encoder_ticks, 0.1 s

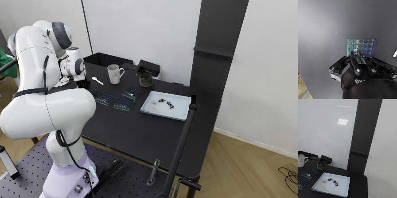R joints 48 57 -12 -90 19 147 120, 546 401 23, 0 1 -100, 100 -10 0, 23. Camera -285 -437 862, 71 31 -63, 39 -92 -1
2589,2700,1909,1025,2269,3715,3411,23

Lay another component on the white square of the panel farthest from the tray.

2596,2698,1900,1030,2271,3698,3417,0
